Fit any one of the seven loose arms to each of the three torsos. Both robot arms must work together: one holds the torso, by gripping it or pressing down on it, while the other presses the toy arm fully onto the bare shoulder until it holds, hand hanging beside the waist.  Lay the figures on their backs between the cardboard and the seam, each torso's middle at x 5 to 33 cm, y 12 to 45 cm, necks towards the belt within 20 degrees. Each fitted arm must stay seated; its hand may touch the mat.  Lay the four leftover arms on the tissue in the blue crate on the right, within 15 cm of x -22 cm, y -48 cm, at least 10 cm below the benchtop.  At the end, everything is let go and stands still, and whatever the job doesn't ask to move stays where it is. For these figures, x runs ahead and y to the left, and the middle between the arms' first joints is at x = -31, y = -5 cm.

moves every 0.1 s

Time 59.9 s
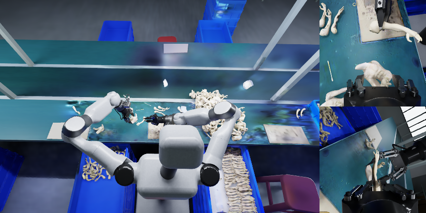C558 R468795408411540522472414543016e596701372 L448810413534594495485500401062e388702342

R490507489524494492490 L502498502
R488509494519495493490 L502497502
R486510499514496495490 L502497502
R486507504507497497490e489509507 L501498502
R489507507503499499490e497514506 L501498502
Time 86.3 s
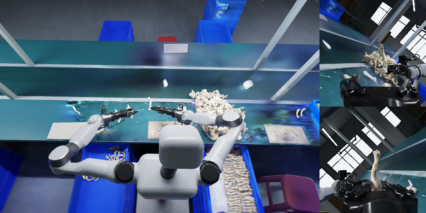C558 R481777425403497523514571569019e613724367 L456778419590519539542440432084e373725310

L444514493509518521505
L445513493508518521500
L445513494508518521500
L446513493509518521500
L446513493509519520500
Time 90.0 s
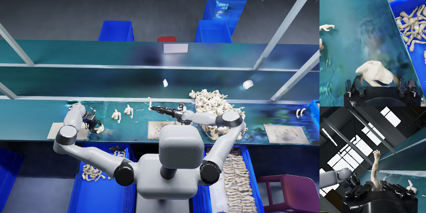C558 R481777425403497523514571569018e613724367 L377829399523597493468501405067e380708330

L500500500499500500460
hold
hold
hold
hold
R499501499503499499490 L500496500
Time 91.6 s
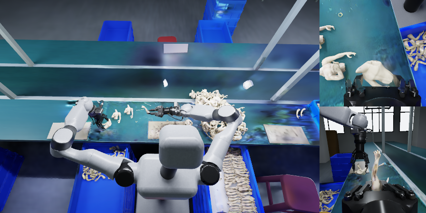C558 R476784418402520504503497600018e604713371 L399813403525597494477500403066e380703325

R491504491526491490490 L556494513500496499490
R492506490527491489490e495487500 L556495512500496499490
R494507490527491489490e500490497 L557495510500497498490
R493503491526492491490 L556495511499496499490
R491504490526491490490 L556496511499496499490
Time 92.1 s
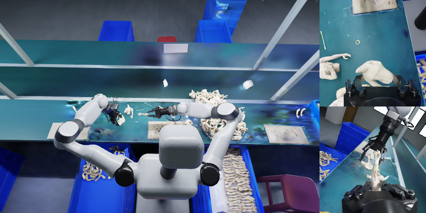C558 R472787414407538503483452586018e601704371 L426811409527596496487500401066e385698333

R492506489526491489490 L554496511500497499490
R493506490526491489490e494485498 L551497509500496499490
R493507489526491489490e495487497 L543497508500497499490
R491504489526491490490 L535497506500498499490
R491504487527491490490 L523498504
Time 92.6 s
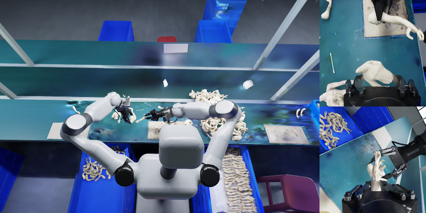C558 R469791410416553512459424550018e595695370 L447809414529596498493500400066e391695342

R493506487527491490490 L515499502
R492508488524491490490 L507500501e500504503
R491508490523491490490 L503499501e499504501
R489510495518493492490e485499505
R487512499513495494490e488509508
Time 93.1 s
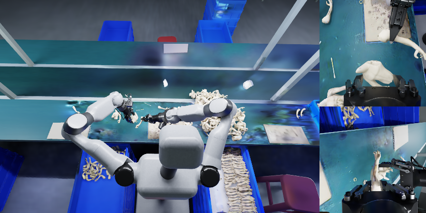C558 R464795407424560523441420511018e586689371 L449809414529596498493500400066e392695343

R487511503507498498490
R488508505
R494504505
R497500503
R498499501
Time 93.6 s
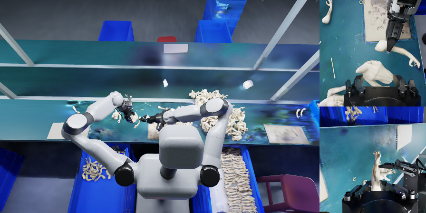C558 R461798409424560525440421507018e583692373 L449809414529596498493500400066e392695343

hold
Re503504501
Re504503501
hold
hold
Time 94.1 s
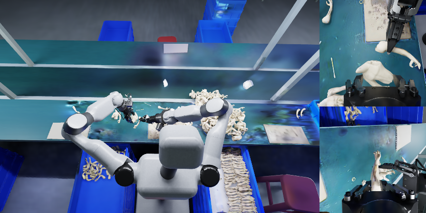C558 R461798408424560525440420507018e584693374 L449809414529596498493500400066e392695343

hold
R498503502501500500490
R494505503502500500490
R491507502502500500490
R490507503502500501490e501519507
R492506503e505521506
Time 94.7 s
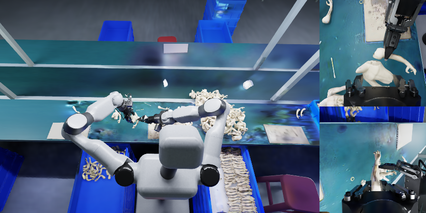C558 R458801410424559527440420505018e582697376 L449809414529596498493500400066e392695343

R494505504
R494503505
R495505505
R495506504e503516504
R495506505e505519504
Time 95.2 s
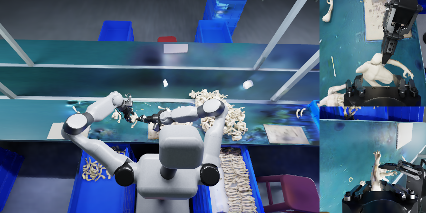C558 R454803412423558527441420504018e582702377 L449809414529596498493500400066e392695343

R496506505 L503500499
R497505505 L503500499
R499504503499501497490 L503499498
R500503503498502494490e500504501 L505499497
R501502503501505494490e500506501 L506498498
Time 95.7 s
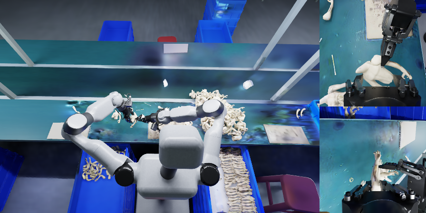C558 R453804413426562527437422507018e582705378 L448810415528596499494501400066e392695343

R500503503504507497490 L506498498
R501503502505505502490 L506498496
R501503501506502505490 L506498496
R502503501504499507490 L506498496
R502503501502496508490e519524500 L506498496
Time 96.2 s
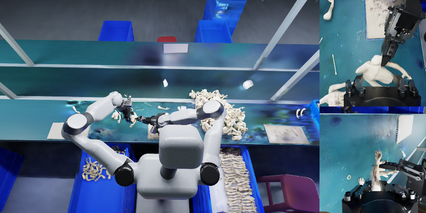C558 R453804413423554535443418502018e584710379 L447810415528596499494501400066e392695343

R502503501499493506490e519522499 L506498496
R502502501497493504490 L506498497
R502501502495493500490 L506498497
R502501502494494498490 L506498497
R502501503494497495490 L506498498
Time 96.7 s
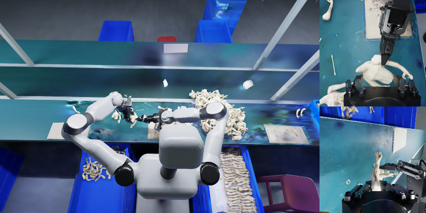C558 R453804412418554520445416502018e588713378 L448810414528596499494500400066e392695343

R502501504494499492490 L506498498
R502501504496502491490 L506498498
R501500505499505491490e495496501 L505498499
R501501504503507495490e500504501 L505498498
R501502504506507500490 L505498498
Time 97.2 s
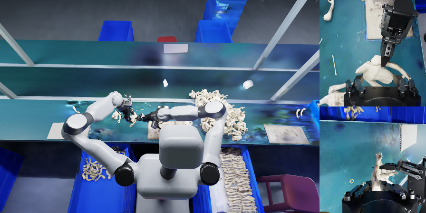C558 R453803413426563523437423507018e586711379 L448809415528596499494501400066e392695343

R502503502505503503490 L505499497
R502503502503500505490 L505499496
R503502501502500503490 L505499496
R504501500 L505498496
R505500500e508506499 L505498497
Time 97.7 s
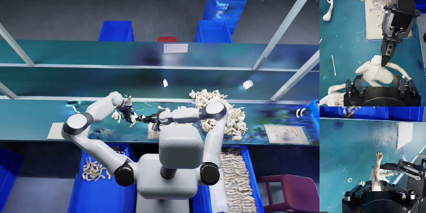C558 R453803412423558527440420504018e588713378 L448809415529596499494501400066e392695343

R505500500e508506498 L504498498
R504500500 L503499498
R503500501
R502500502
R502501502
R502501502
R502501502
R502500502
R502500502
R501501502
R501501502
R501501503500501500516
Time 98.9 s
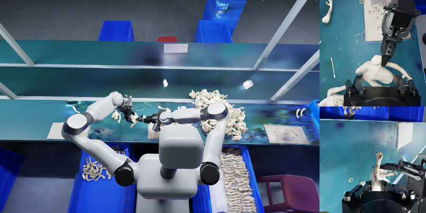C558 R454803412423558527440420504018e590714378 L449809414529596498493500400066e392695343

R501501503500501500516
R501501502500501500514
L497501502
L496501503
L497501503
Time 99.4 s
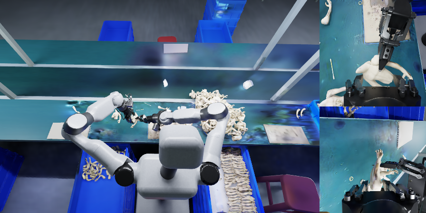C558 R454803412424558527440420504033e590714378 L450809414530596498493500400066e392695343

L497501502
L498501501
hold
R505496498
R510493497
R519488498498502500500
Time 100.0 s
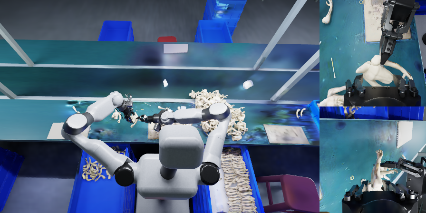C558 R458801412424559528440420506033e593713376 L449809414529596498493500400066e392695343

R526486498496504500500
R531489506491509500500 L500501498499498500490
R530494511487514499500 L499502497499496501490
R530500520484518499500 L498504494499493501490
R530503524482520500500 L499505490499490501490
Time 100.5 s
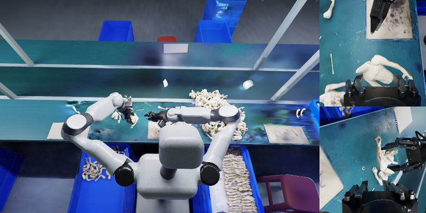C558 R473800417431566530445425537033e604711371 L448810413528596500501499400066e391696342

R532505530481522500500 L498507486498486502490
R532505530481523499500 L498508483498483503490
R531505530481523499500 L497509481498481503490
R531505530481522500500 L497510479497480503490
R532506531481523500500 L497512480497481502490
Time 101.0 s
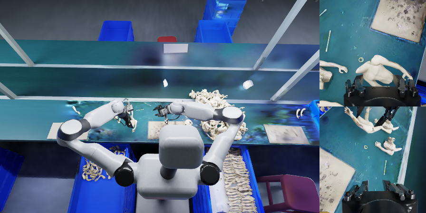C558 R490803429445578529468448579033e607713369 L445815406521598505534497406066e386698336

R533506532481523499500 L499513482498484502490e499495494
R532505531481523499500 L500516485498487502490e504491501
R532505532481523499500 L497517487498490503490
R531505531481522500500 L498520491499494501490
R532506532481523500500 L500522493499497500490
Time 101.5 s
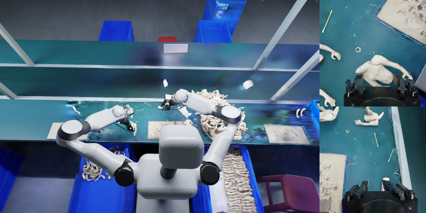C558 R506807442455588518505482598033e605715371 L444824401517598507551498414066e387697336

R529505530484520499500 L501519495e512491515
R525504526486517499500e483493508 L502514497e516484517
R517502518491512500500e485489506 L497508499
R515501515496508499500 L498505499
R507500508498503499500 L500502500e509492508
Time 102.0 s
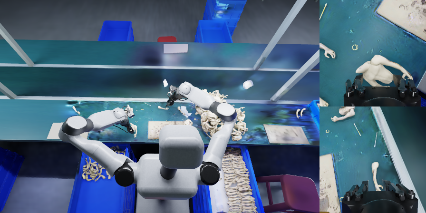C558 R515809450459590511527500596033e600714374 L444829400517598507552497415066e391695341

R502500503 Le509491507
hold
hold
hold
R499503502 L501501500500500500522
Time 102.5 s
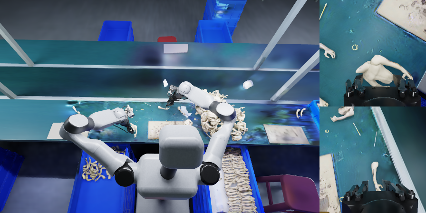C558 R515809451459591511527501596033e599714374 L444829400517598507552497415067e393692342

R497506502 L501501500500500500522
R493515503 L501501499500500500519e515485510
R491522503e485501507 L501500499499500500506e519481512
R489527503e481501508 L496494499
R491527505501501498500 L498489499
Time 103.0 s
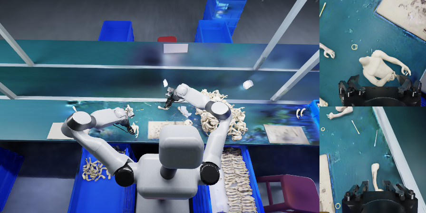C558 R511818452459591511527500596033e593716377 L444828400517598506552496415087e397687343

R490526505 L496475500e514471492
R489526503 L495465498e517462486
R492521503 L492453499
R494515503 L491448497
R496510502e490499503 L491450499e518461472
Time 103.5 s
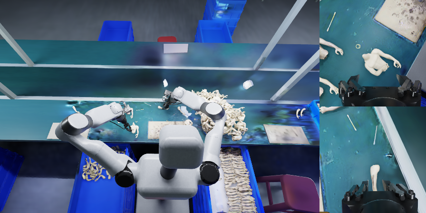C558 R506828453460591511527500596033e588721379 L441809398517598505551495414087e400675334

R497507501e491496502 L492455499e524462477
R500503502501500500467 L493468499
R501500503501500500467 L495479500
R500500501500500500478 L497491500e516485497
R500500500500500500488 L498496500e515487501
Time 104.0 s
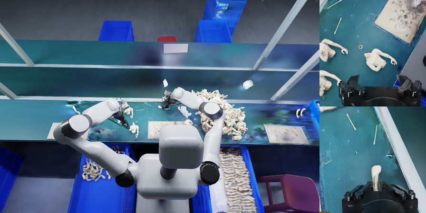C558 R506829454460591512527500596013e586721380 L439798398517598506551496414087e405665328

R500500500500500500488 L498498500
R500500500500500500488 L499498501
L499498501
L499498501
hold
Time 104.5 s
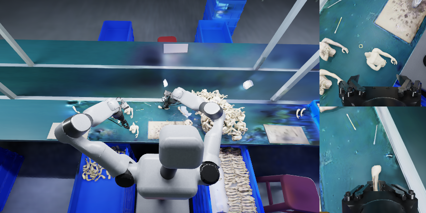C558 R506829454460591512527500596013e586721380 L439798398517598506552496414087e407664328

hold
hold
hold
hold
R500494500
R500488500
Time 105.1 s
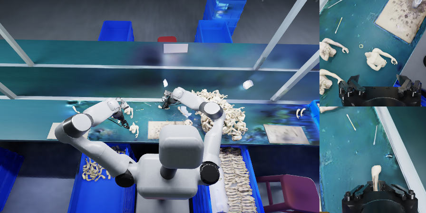C558 R506828454460591512527499596013e587719379 L439797398517598506552496415087e408663328

R504478496
R507471491
R515471480499501499490e519468489
R520475470499501498490e523464485
R532485459499500496490
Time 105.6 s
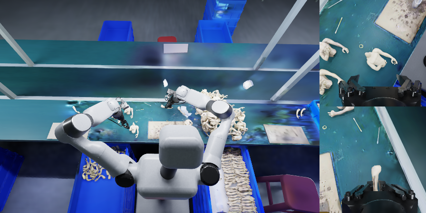C558 R514815446462592512529499596013e595707374 L439797398517598506552496415087e408663328

R537490451498500496490
R540493446498501496490
R539493445498500496490e532468468
R539493444498500496490e527466466
R541492446498501496490
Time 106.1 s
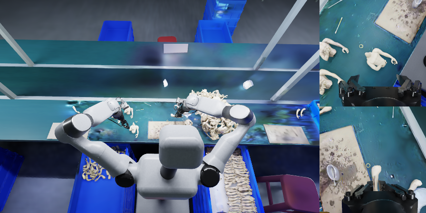C558 R535811421469594511532500595013e613693358 L439797398517598506552496415087e408663328

R542493446498501496490
R540493446498501496490e527478458
R539492446498501496490e523476455
R540492447499501496490
R541493447499501496490
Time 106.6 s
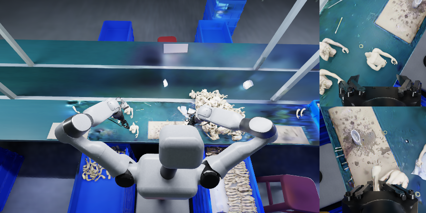C558 R556807395476597509534499594013e628685334 L439797398517598506552496415087e408663328

R539492446498501497490e522489443
R538496448498500498490e517489442
R540501450
R537514451500497502490
R534523454501495505490e505495450
